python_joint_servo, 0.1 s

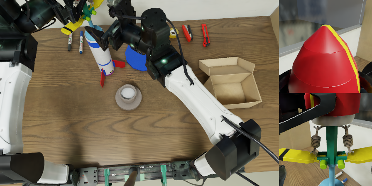R joints 28 97 87 11 -26 -1, 440 63 421, 59 81 0, 81 -59 0, 97. L joints -2 97 102 -4 47 -2, 481 111 488, 66 -75 0, -75 -66 1, 68. Camera 54 -25 835, 34 -2 -94, -7 -100 0
right.servo_j([0.496, 1.689, 1.519, 0.185, -0.449, -0.014])
right.gripper.move(0.097)
left.servo_j([-0.042, 1.684, 1.787, -0.068, 0.821, -0.034])
left.gripper.move(0.068)

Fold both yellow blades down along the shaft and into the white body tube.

right.servo_j([0.529, 1.825, 1.692, 0.154, -0.394, -0.020])
left.gripper.move(0.027)
